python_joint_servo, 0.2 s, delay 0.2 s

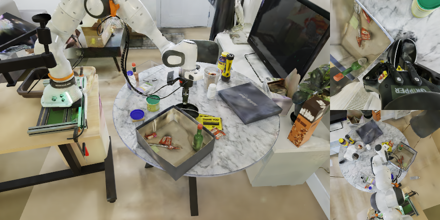R joints -5 42 -14 -97 -6 138 7, 626 -240 119, -9 -22 -97, 31 92 -23, 38. Camera 307 -1080 907, 17 71 -68, 97 -24 -1
arm.servo_j([-0.093, 0.726, -0.237, -1.687, -0.101, 2.414, 0.126])
arm.gripper.move(0.038)

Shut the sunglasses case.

arm.servo_j([-0.085, 0.744, -0.249, -1.666, -0.116, 2.416, 0.159])
